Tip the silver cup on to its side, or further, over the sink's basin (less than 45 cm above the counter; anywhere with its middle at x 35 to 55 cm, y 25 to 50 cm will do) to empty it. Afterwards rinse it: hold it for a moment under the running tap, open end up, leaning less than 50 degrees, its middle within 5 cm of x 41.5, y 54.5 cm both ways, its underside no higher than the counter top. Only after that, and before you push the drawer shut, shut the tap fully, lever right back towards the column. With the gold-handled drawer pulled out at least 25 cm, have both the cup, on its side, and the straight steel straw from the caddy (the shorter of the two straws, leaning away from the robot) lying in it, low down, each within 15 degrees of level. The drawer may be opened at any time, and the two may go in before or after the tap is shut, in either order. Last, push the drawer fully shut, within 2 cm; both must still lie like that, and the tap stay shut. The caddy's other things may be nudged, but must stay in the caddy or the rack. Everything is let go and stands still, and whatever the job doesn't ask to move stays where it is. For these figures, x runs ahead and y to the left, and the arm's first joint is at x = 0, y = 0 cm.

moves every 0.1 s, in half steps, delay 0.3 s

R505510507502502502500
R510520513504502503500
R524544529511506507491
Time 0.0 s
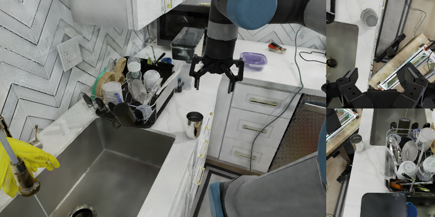C537 R542591387499600497598500479085

R533560538513506510491
R547586557520510516482
R552600564522512517490
R555614574525514519483
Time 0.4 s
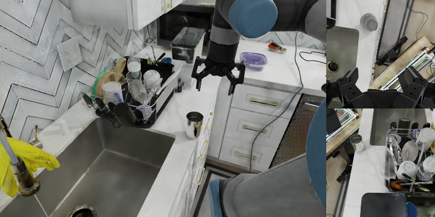C537 R545596391496600502597504477080

R555616574525514519491
R552618578525512519485
R550616578525512519492
R546618579523512519487
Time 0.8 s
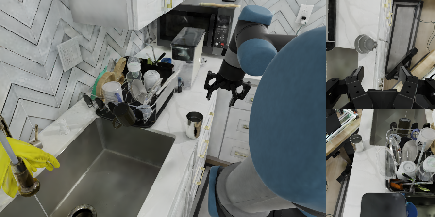C537 R554614404486597518594519471062

R544618579523512519494
R540620580520512518490
R536620582520512518495
R532620581520512518493
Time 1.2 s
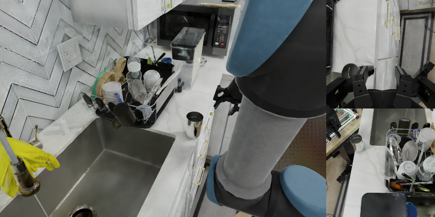C537 R564634419477591535588535468047

R530618583520510518500
R526618583518510516495
R527616587518510516500
R523616588518510514500
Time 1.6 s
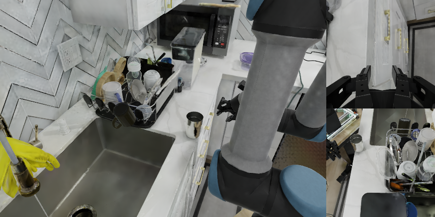C537 R571655436471582550582548468038

R521612588518510514500
R515600577516508512500
R512586565512506513500
R505558544507504509500
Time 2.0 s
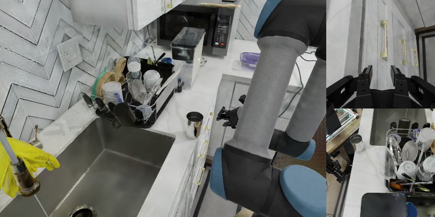C537 R576676453468572562575559470034

R504540530505504505500
R499518510
R498510502
R496504497
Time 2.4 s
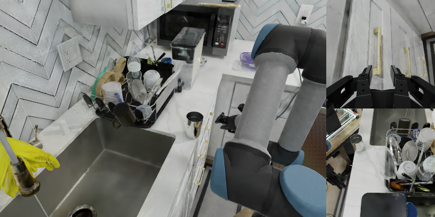C537 R579690464466564568570566472034

R498504496
R498504496
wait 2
R495508507
R492512515
R484524534
R480532547
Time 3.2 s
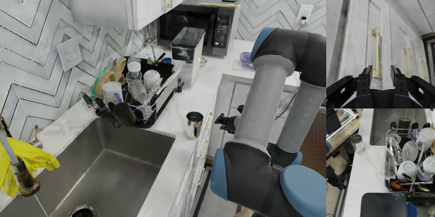C537 R579692465466564569569567472034

R476540551
R479538545
R487532526
R494524513
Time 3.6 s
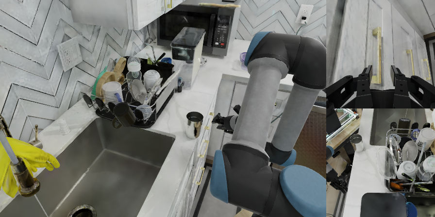C537 R576696472466564569569567472034

R504518501
R510514499
R523506493
R535502488
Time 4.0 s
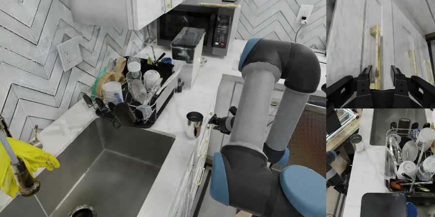C537 R573702476466564569569567472034

R562502478
R579502470
R600502461
R610500458
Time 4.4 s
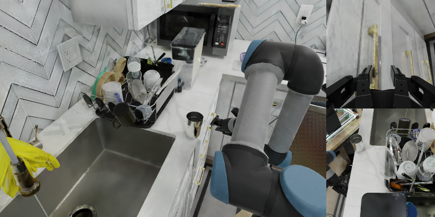C537 R577703475465563569569567473034

R617500455
R617500455
R617500455
R615500456
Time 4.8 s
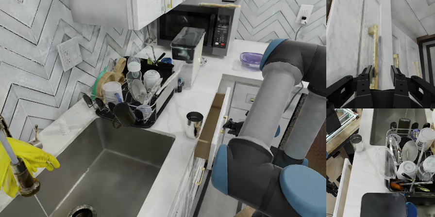C537 R594703468465563569569567473034

R615500456
R613500456
R602500459
R586500465
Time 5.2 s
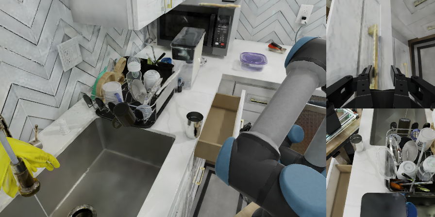C537 R615703460465563569569567473034

R562498476
R544498484
R523498493
R514496498
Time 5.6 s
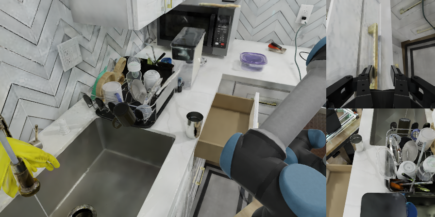C537 R632703453465564569569567472034

R508496501
R508496501
R506496501
R506496501
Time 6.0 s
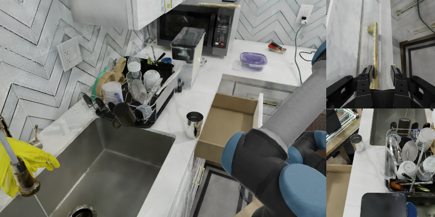C537 R635703451465564569569567472034

R504498501
R504498501
hold
hold
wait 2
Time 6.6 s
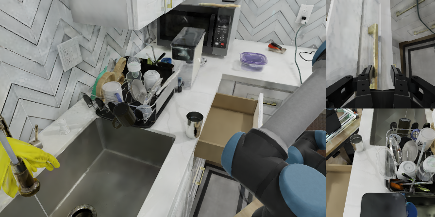C537 R636703452466564569569567472034

R500488498
R499476494
R497456478507498495500
R498444464515498488500
R495424442526494481506
R493412430531494476506
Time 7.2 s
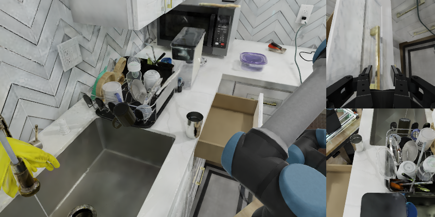C537 R636700451466564569569567473034

R474408433533484474513
R455410443533476474507
R419420464533460476516
R396428475533450476510
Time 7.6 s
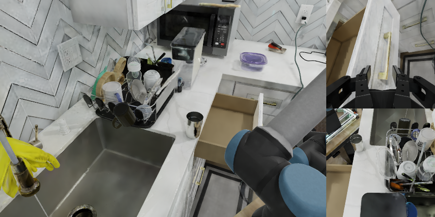C537 R636686441471556578578560486041

R375436485531440476520
R371436486531438474511
R367436484529436476518
R367436482530436478508
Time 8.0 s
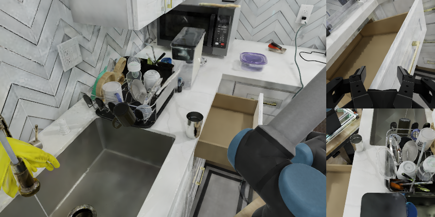C537 R622672434459545579587547519058

R366438476526434479513
R370440472524434479506
R369442466520432481508
R371444464518432484500
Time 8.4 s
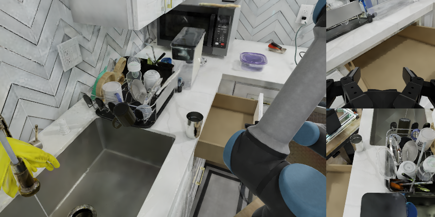C537 R598660431435539565576526560077

R381450462516436484500
R390454461512440486500
R411464467509452489500
R426470473507460491500
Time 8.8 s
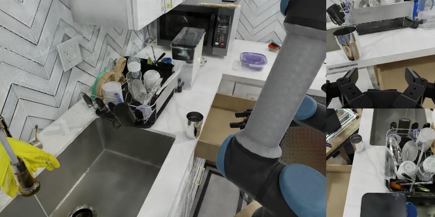C537 R575650425417541538545509589085

R449482482505474493500
R464486486503480496500
R483494492502492500500
R492498497
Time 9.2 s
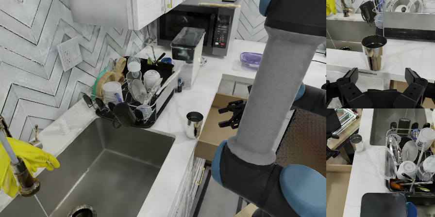C537 R559643419413546515518501598085

hold
R496502499
R496500499
R496500499
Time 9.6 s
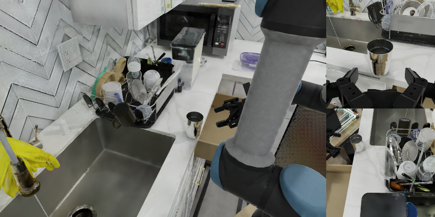C537 R556642418412547511512499599085

R496500499
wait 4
R488506499
R478512501
R456524503
R442532505
R434536504
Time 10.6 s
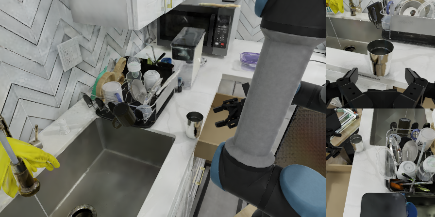C537 R555642418412547511512500599085

R436534504
R440532505
R444530507
R456524505
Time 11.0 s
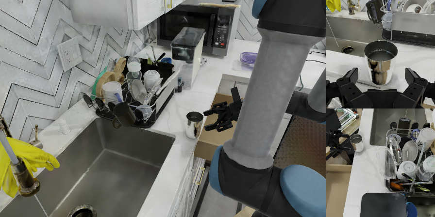C537 R545648419412547511512500599085

R466518502
R482510500498500500460
R494504499498500500460
R500502500500500500460
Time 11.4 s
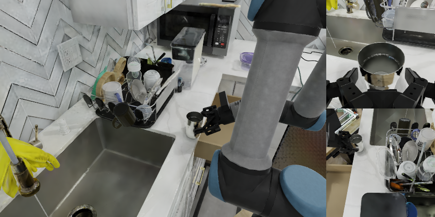C537 R535653420412547511512500599085

R500500502500500498460
R500500502500500498460
R502500500500500500460
R502500502502500500460
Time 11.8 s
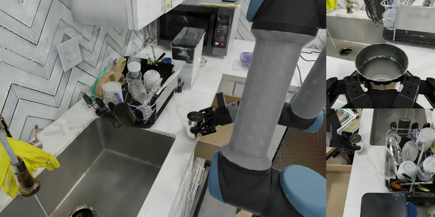C537 R533654420412547510512500599061

hold
hold
hold
hold
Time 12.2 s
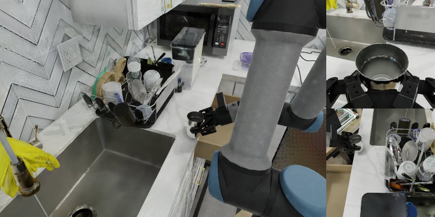C537 R534654420412547510512500599061

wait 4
R500486498
R501472496
R490450483500498500490
R478440470
R447450446500494500490
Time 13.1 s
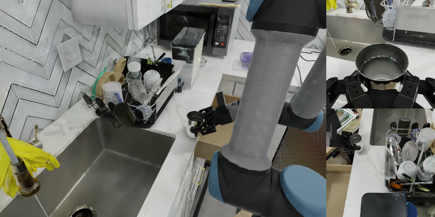C537 R534652420412547510512500599061

R423468429500492500490
R398482412500490500490
R390482407500490500490
R381484404500490500490
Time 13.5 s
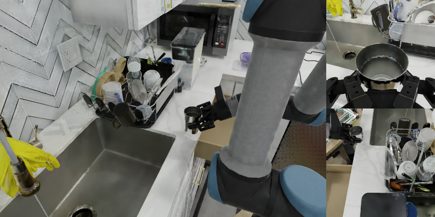C537 R528643413412547508510500600061

R379488404500492502490
R376492408
R374496411
R382500422
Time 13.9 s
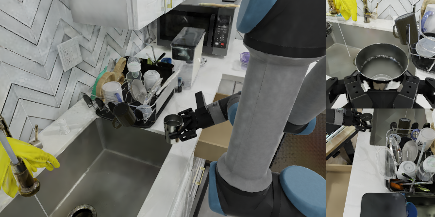C537 R507640396412548503503500600061

R417502444
R410504443
R395506436498504500490
R367508420
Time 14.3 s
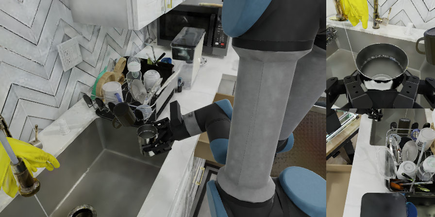C537 R486639381412547502502499600061

R385508432498506500490
R400506442
R431506460500504500490
R450504472
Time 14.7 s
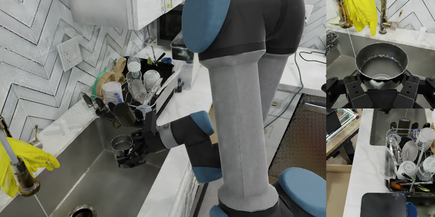C537 R466640369412547504504500600061

R478504489
R490502497
hold
hold
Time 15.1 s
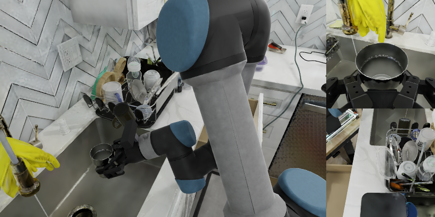C537 R454641362412547506506500600061

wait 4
R500500498510496499490
R498502498518490498490
R495502495542478497490
R495502493558468497490
R493504491582456496490
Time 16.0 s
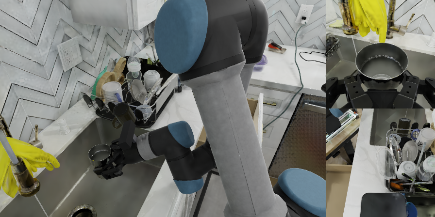C537 R453641362412547506505497600061

R491504491594450494490
R489504489606444493490
R490504487606444493490
R490506487608444493490
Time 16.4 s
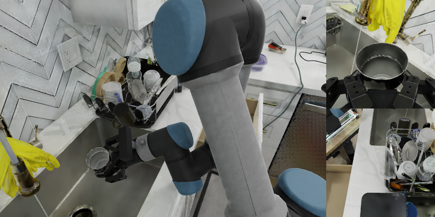C537 R452642361412547505483458589061

R490506487606444493490
R489506489606444493490
R489504489604444493490
R491504491590452495490
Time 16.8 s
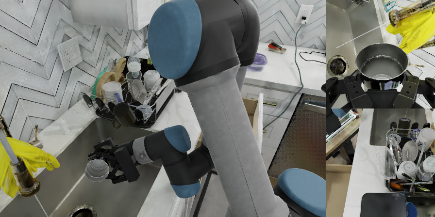C537 R450643359412547506457416532061

R493504491578460494490
R495504495554472497490
R495502495538480497490
R498500498516492498490
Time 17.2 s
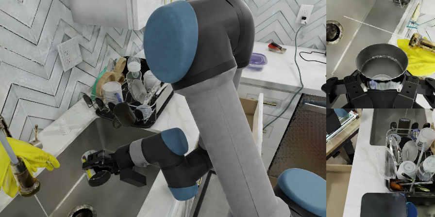C537 R449643357412547505455419462061

R498500498506498499490
hold
hold
hold
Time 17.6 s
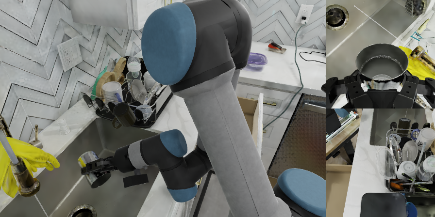C537 R448644356412547506459431441061

hold
R500500496492504501490
R497502494484510500490
R494510487466526500490
R494514481452536500490
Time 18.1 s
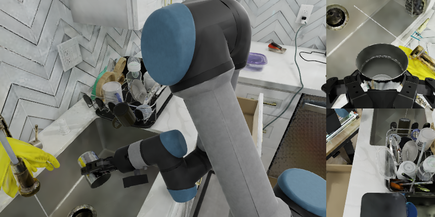C537 R448644356412547506459430442061

R491520473428552501490
R488524467416562502490
R485528462403572502490
R485528462402574502490
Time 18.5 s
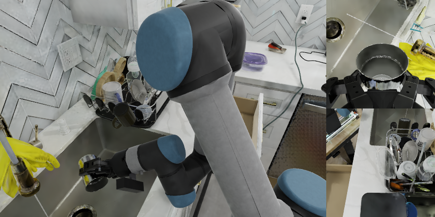C537 R447646353413549510451419468061

R483528462400574502490
R483528460400574502490
R483528460400572502490
R485526460400572502490
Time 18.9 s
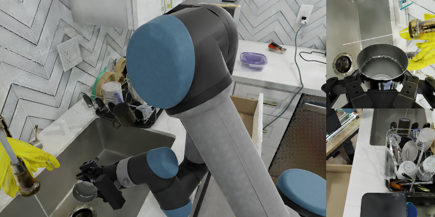C537 R444650347418556516454421541061

R484522466412564503490
R484520470424558501490
R462522485448540500490
R441526493466526500490
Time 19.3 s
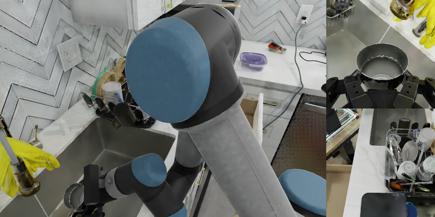C537 R441656339425565513488467594061

R420524504486510500490
R418524508494504501490
R419518510
R421516510
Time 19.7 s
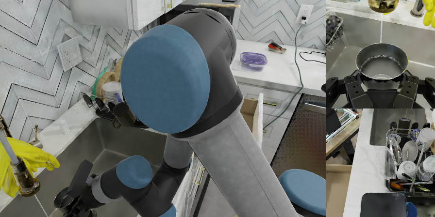C537 R433660336427568510512499599061

R436508508
R450506506
R476504503
R490504501
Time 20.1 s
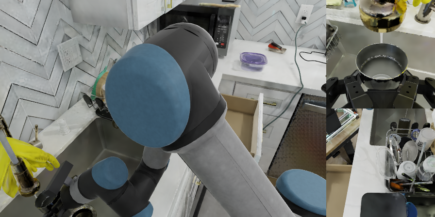C537 R418663338427568509513500599061

R502504500
R502504500
R502504500
hold
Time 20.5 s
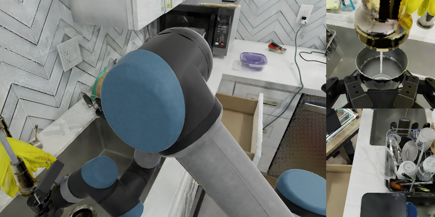C537 R414663339427568509513500599061

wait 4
R514500500
R526500501
R557496501
R577492501
R597482518500502500490
R599476536
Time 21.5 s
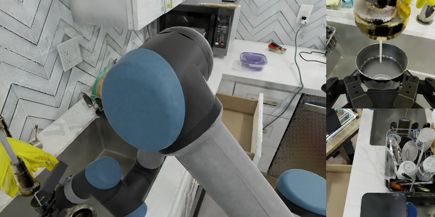C537 R417664339428568509513500599061

R586462574500506500490
R571454598500508502490
R549444621502510500490
R542444626502510500490
